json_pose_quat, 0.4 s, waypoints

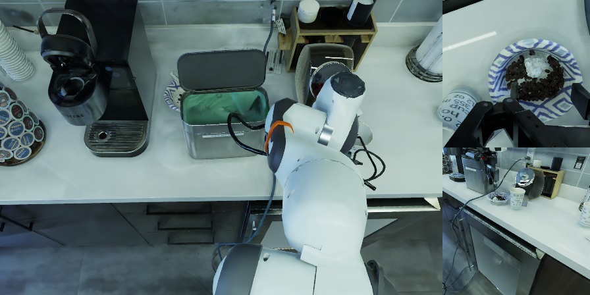R 602 -157 113, 10 -2 -99, 25 97 1, 62. Camera 142 81 992, 45 2 -89, 4 -100 0
{"arm": {"position": [0.602, -0.157, 0.113], "rotation": [0.053, 0.126, 0.991, -0.004], "gripper": 0.062}}

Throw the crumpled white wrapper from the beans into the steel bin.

{"arm": {"position": [0.607, -0.158, 0.072]}}
